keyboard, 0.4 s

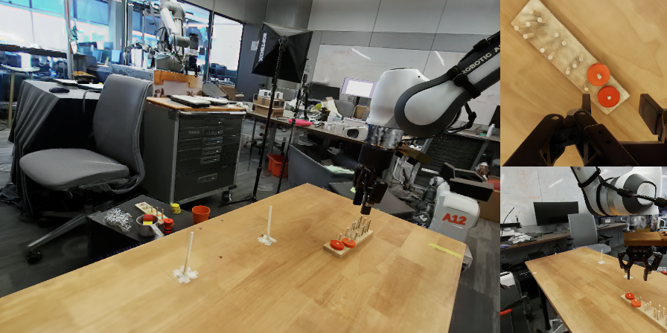R 337 284 669, 0 100 0, 1 0 -100, 49. Camera 419, 4 31 95, 99 -14 0

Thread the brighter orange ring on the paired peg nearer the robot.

esc
